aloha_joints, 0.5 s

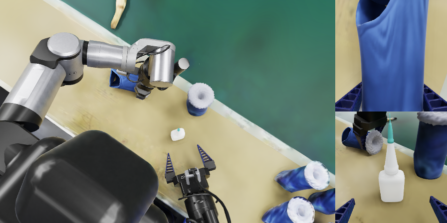R joints 12 -63 44 -124 -41 -11 -106, 254 -90 78, 62 74 -26, 77 -64 0, 103. L joints -72 37 -70 -79 68 98 -77, 376 183 32, -11 36 -92, 95 30 1, 70. Camera 149 -102 1029, 19 14 -97, 56 -83 -1
[-1.262, 0.645, -1.214, -1.381, 1.192, 1.715, -1.344, 0.68, 0.209, -1.104, 0.769, -2.165, -0.712, -0.196, -1.848, 0.99]

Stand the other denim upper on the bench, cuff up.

[-1.299, 0.664, -1.267, -1.388, 1.247, 1.679, -1.352, 0.12, 0.209, -1.104, 0.769, -2.165, -0.712, -0.195, -1.848, 1.00]
